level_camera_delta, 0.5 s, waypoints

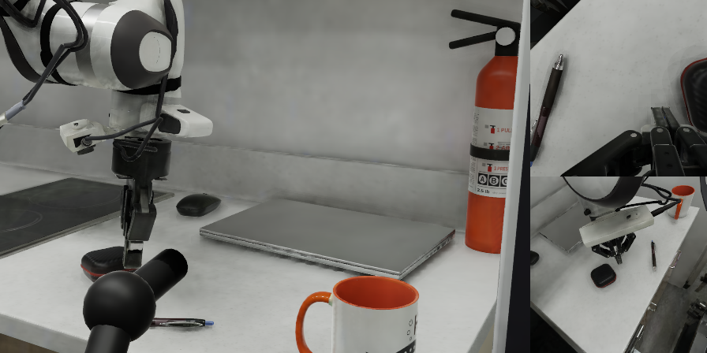R -178 304 836, -12 99 -7, -35 3 94, 0. Camera 350, 0 23 97, 100 0 0

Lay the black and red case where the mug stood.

R476470536507481491552
